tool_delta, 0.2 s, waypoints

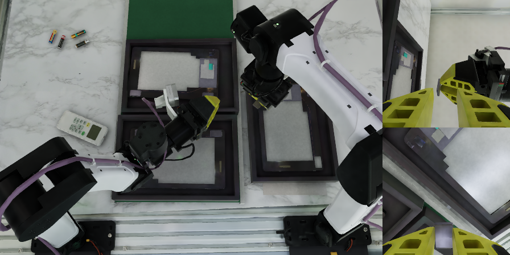R 143 717 294, 6 100 -4, 72 -7 -69, 15. L 36 709 282, 76 5 65, 4 -100 3, 20. Camera 856, -2 95 30, 100 3 0

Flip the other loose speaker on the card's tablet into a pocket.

R514561512509522466494 L500514470497500500501
